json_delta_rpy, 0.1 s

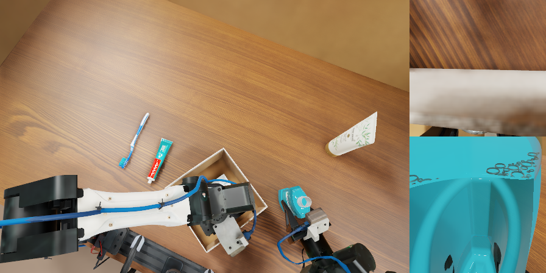R 277 -213 52, 67 70 -23, 73 -68 4, 32. L 169 -72 43, -2 -36 -93, -86 48 -17, 31. Camera 146 -21 778, 26 12 -96, 42 -91 0

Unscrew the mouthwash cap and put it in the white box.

{"right": {"position": {"x": -0.1, "y": 0.3, "z": 0.3}, "rotation": {"roll": -0.1, "pitch": -0.1, "yaw": 0.1}, "grip": 0.29}, "left": {"grip": 0.26}}
